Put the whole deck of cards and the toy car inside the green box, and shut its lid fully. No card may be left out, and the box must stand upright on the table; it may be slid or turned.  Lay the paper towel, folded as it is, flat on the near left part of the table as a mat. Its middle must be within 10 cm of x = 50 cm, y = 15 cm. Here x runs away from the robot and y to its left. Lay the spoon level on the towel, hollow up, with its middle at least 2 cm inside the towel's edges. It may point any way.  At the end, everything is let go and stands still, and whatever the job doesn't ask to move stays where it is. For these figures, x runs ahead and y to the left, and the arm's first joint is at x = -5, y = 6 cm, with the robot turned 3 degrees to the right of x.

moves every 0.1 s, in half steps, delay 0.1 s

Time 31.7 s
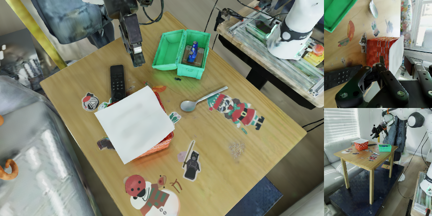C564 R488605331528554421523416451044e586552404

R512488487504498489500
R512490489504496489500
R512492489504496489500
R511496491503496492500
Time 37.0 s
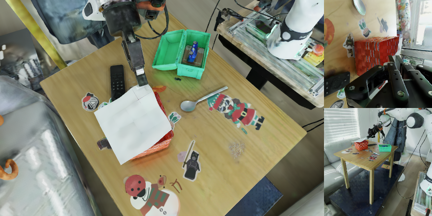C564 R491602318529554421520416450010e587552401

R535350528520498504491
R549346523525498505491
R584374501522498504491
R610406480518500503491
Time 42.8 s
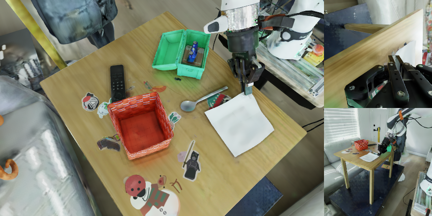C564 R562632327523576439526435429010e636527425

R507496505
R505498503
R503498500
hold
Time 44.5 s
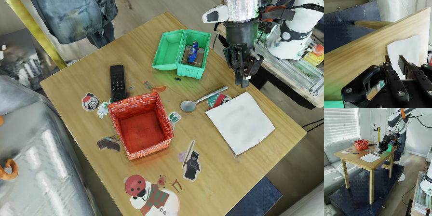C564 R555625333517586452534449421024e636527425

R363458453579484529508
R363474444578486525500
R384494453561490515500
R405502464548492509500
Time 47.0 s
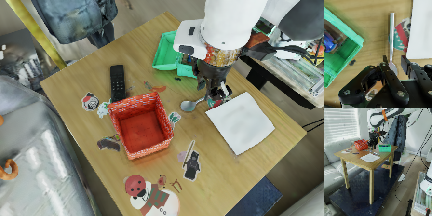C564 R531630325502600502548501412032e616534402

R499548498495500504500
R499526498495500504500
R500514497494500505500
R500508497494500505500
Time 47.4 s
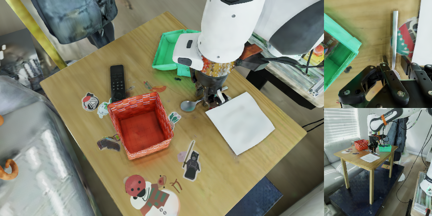C564 R531636325502600502548501412032e615535401

R500506497494500502500
R500506500494500502500
R500506500494500502500
R503506500
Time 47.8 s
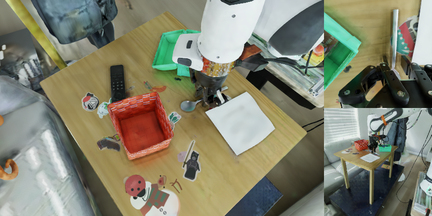C564 R530636324501600502548501412032e615535401

R506502500
R507498502
R507496502
R506496500
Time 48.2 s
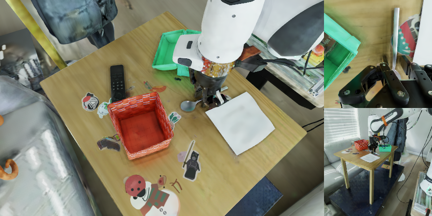C564 R531637324500600500548500412032e616535401

R504496502
hold
hold
hold
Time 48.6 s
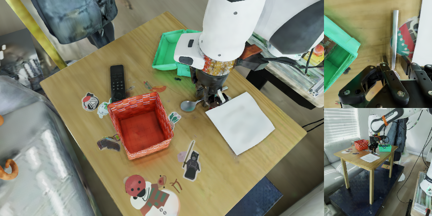C564 R531636325501600500548499412032e616534402

hold
hold
R499502498501500502469
R499502498501500502469
R499502498501500502473
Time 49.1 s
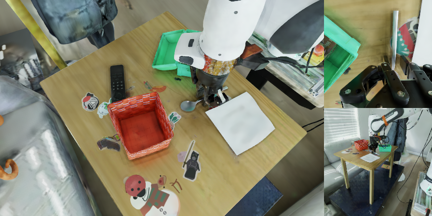C564 R531636325500600500548499412018e616534402

R500500500500500500483
R500500500500500500493
R500500500500500500494
R499482498500500500494
R499462498
R520438483501482502494
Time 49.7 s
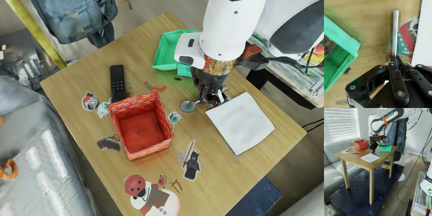C564 R531636324500600499548499412007e617534402

R540420470503464500494
R577428448504438499494
R601442433504418499494
R610462428506408500494
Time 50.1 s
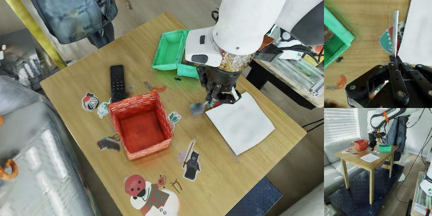C564 R539626317499600497569498427007e620533403

R608476432507406499494
R583496452507424499494
R559512470508440501494
R532536491507462502494
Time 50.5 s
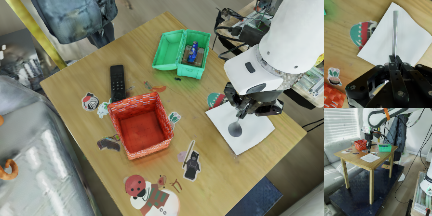C564 R554625306500600497592499461007e623532403

R514556501507478502494
R500560503504490502494
R493560501504494502494
R490540498
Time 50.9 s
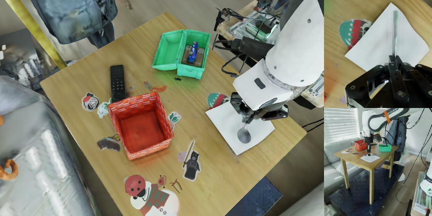C564 R558632306501600499595498469007e623532402

R489522496
R489508496
R489502496
R489500496
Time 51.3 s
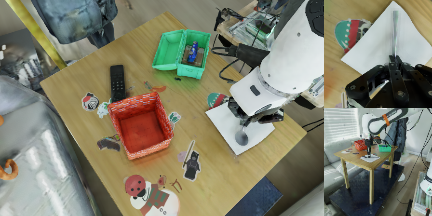C564 R557635306502600499595498470007e623533400

R492500497
R493500495
R496500495
R498500494
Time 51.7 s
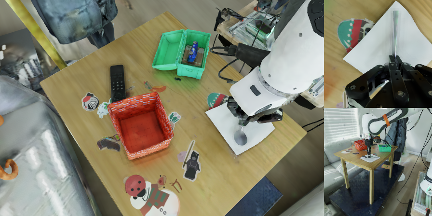C564 R557635307500600500596500471007e622533400

R498500494
R499500496
hold
hold
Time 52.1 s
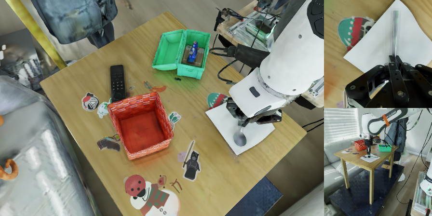C564 R556635306500600500596500471007e622533400

hold
hold
hold
R503500503500502500517
R503500503500502500517
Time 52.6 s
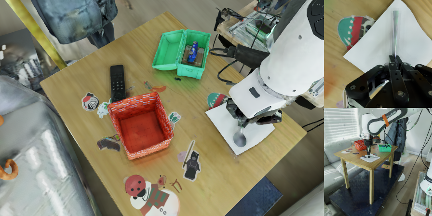C564 R556635306500600500596500471007e622533400

R503500503500502500516
R503500503500502500506
R503478503
R501456502
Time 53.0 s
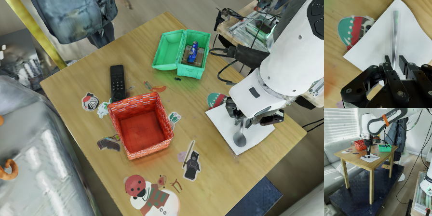C564 R556635305500600500596500471024e622533400

R501406504
R504364507
R477364544499502493500
R451382577497500487500
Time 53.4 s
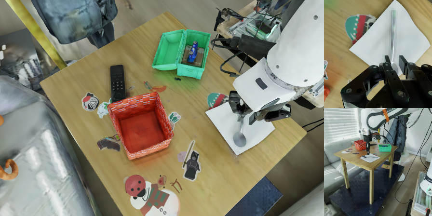C564 R555621305499600500595500470024e623532402

R420434615493498480500
R402476634489496472500
R394504640486496469500
R397514638485494468500
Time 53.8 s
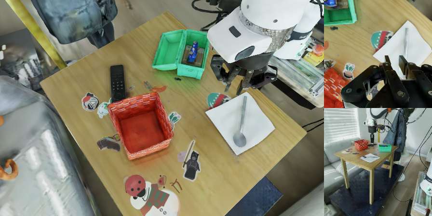C564 R540613324507600497595492469024e622531407

R401514629484494469505
R401512621484492469505
R397510616483492472500
R392510613483492472500
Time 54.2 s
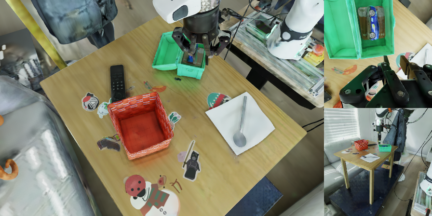C564 R525615347521598492593478470029e614533409

R388510612482492470500
R383510613482492470500
R388510603482492473500
R393510593482494476500
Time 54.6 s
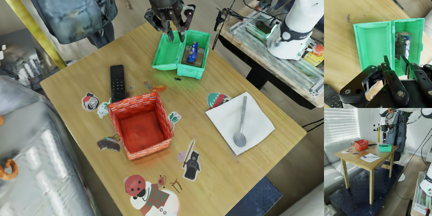C564 R509617368533594488589465472029e601540409

R412506566484494482500
R429502546487492485500
R454496517489492491500
R472492498490492495500
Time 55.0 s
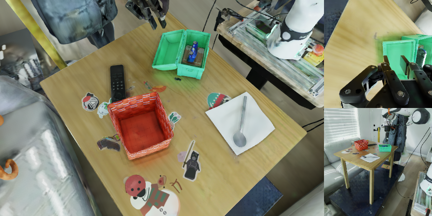C564 R499619379540590485586457474029e589548410

R485490489490494498500
R492488488490496498500
R496490490490496498500
R498490491490496498500
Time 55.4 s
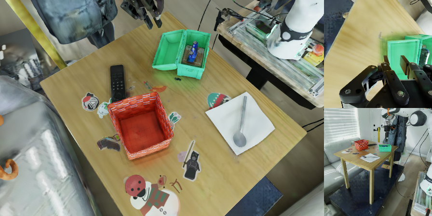C564 R497618378541590484586456475029e585551409

R496494495493496498500
hold
R497502503
hold
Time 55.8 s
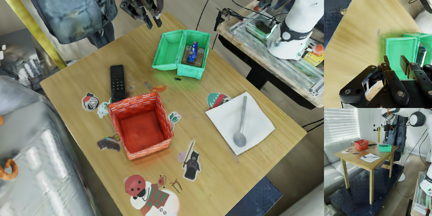C564 R497618378542589482586455478029e584552409

hold
hold
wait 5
R507518499498502491500
R510536496495502483500
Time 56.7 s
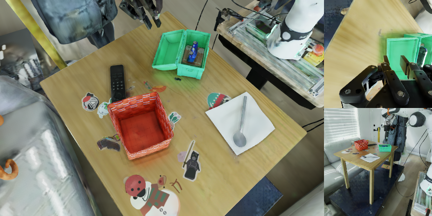C564 R497618378543589482586454478029e583553409

R514556495495502476500
R512570495493502471500
R513568494492500470500
R518558490491500471500
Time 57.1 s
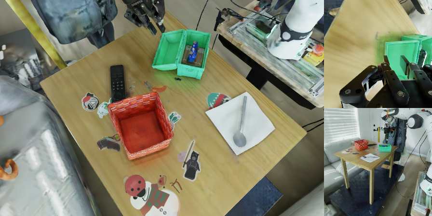C564 R501626377554581480579442479029e579558410

R515538490492500475500
R513524491493500483500
R505508493496502490500
R500500494
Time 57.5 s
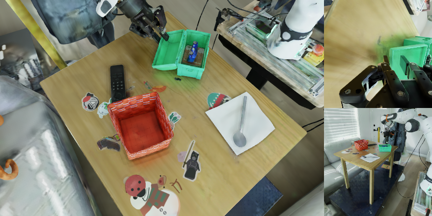C564 R504632376563574477572433482029e574564410

R498494494
R498494494
R498496494
R498500494
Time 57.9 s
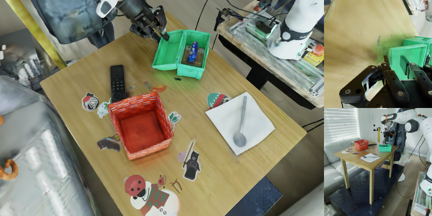C564 R504631376563574477572433482029e574565410

R497500497
hold
hold
hold
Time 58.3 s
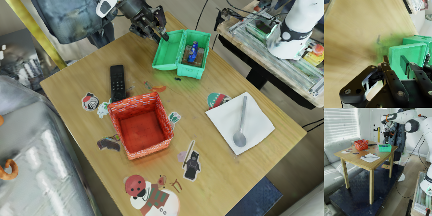C564 R504631376564573476571432481029e573565411

hold
hold
hold
hold
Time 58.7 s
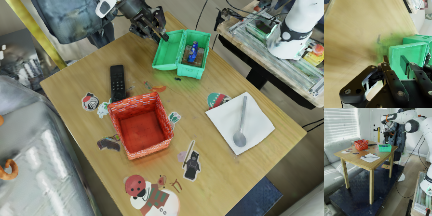C564 R504631376564573476571432481029e573565411

hold
R501500502500498500472
R501500502500498500472
R501502502500498500476
R501502502500498500486
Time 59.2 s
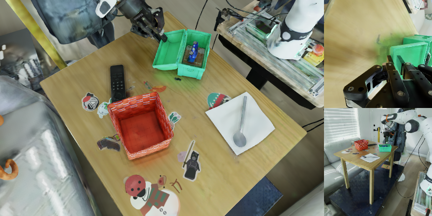C564 R504631376564573476571432481006e573565411

R501500502500498500495
R501500502500498500495
R497492500502500511495
R494486500506500522495
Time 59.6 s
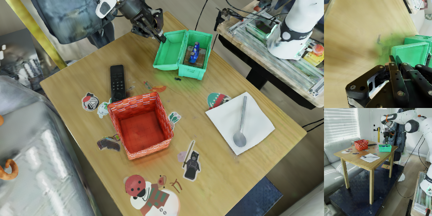C564 R504632376564573476571432481006e574564410

R490476501510500542495
R492464507515498556495
R501458510517498565495
R512454514518498566495
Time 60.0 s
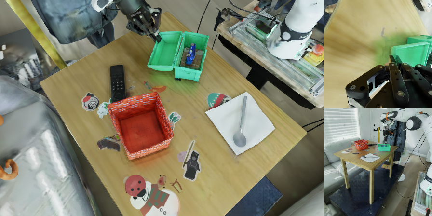C564 R498628374546586480584450477006e582556409

R526456517517498565495
R534460521517498565495
R541464523516500563495
R544466523516500563495
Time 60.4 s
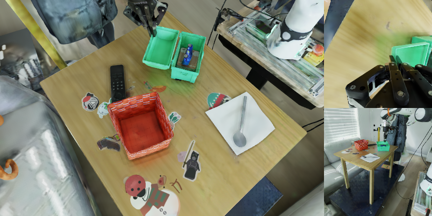C564 R495620373516598489595482476006e600540410

R548466522516500563495
R548466519515500566495
R553468515515500566495
R556470509513498566495
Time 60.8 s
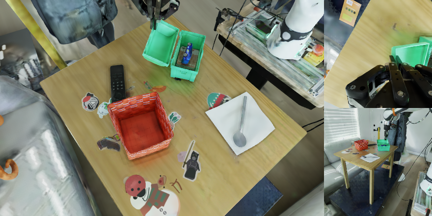C564 R496614375485599499596515474006e618531416

R561470505513496566495
R561472503513496566495
R564474500511494565495
R565476499511494565495
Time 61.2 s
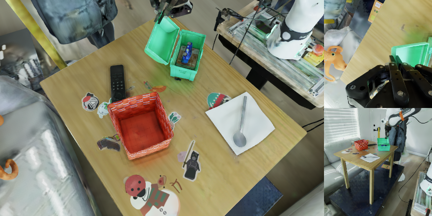C564 R500608374454588509585547477006e633528422

R565480499511494565495
R567482497513494563495
R567486497511492562495
R568488496511492562495
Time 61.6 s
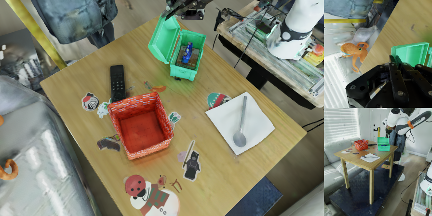C564 R505604373428567516565574483006e645527424

R568490496511492562495
R571494496513492560495
R571498496514494559495
R572500501516496561495
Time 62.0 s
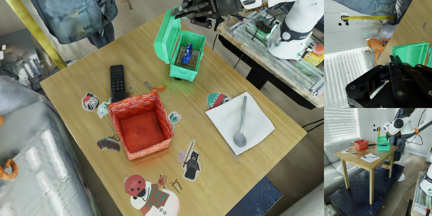C564 R511601371410540518538592489006e654528422

R569504500517496562495
R568508502519496561495
R564514503517496559495
R561518503517496556495
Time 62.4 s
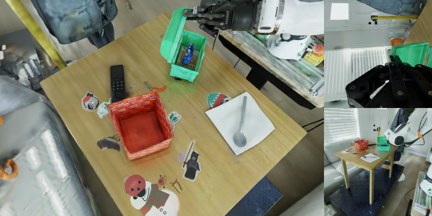C564 R519599369402507520507600497006e657529418

R551524503517496549495
R541530501516494542495
R530532503513494533495
R521534506512496526495
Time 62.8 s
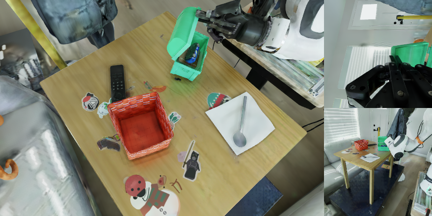C564 R525599368404481520481598503006e652529414

R514532507510496518495
R512530508511496512495
R509528508508496506495
R509524508507496502495
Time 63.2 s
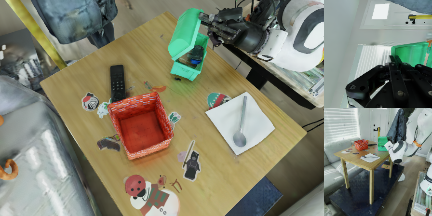C564 R526600368406471520472596506006e644528411

R508524509506496500525
R508522509506496498525
R508522509506496498524
R506520510506496498520
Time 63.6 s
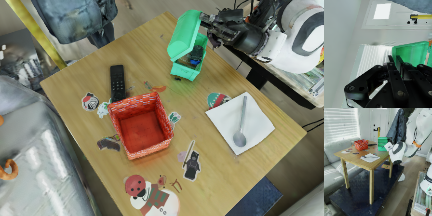C564 R526601367406471519471596506021e642528410

R517524507502496487514
R524524503500496479505
R536526495494498463510
R549524495489500451506
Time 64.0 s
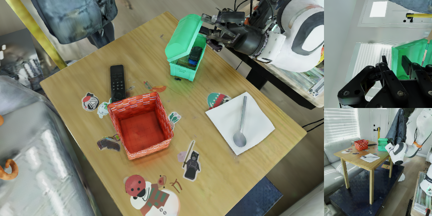C564 R527607367404478517479598505037e646529412

R550520496487500442508
R547520499486500438500
R547506502487500445508
R550498499489498454505
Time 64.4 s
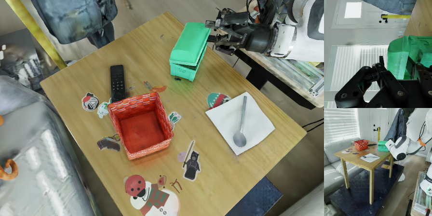C564 R532611366402508519507600498046e660530418

R560482493491498460516
R567468489491496463512
R573450486490496461528
R576434484489494460519
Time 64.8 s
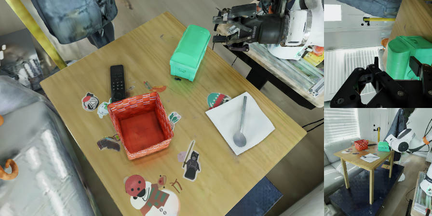C564 R539609366406526521525596493064e670533427

R568438486489492467525
R555446484490490474515
R537468484493490483505
R524486487494490487500
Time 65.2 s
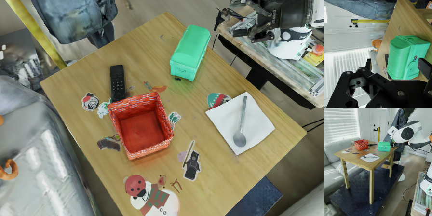C564 R546600365410538520536593490088e677537437

R516498488495492488500
R514504488496492490500
R512504487496492490500
R512504487496492490500
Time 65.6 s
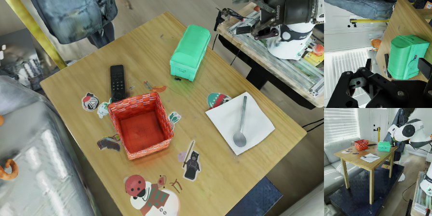C564 R546600365410539520538592490088e678537439

R511502488496492493500
R508498493497494497500
R506498498
hold
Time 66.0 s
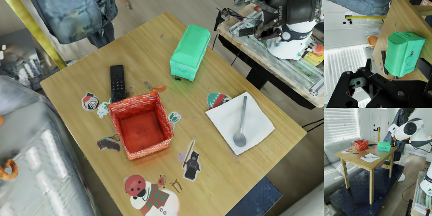C564 R548600364411542516541591489088e678538440

hold
hold
hold
hold
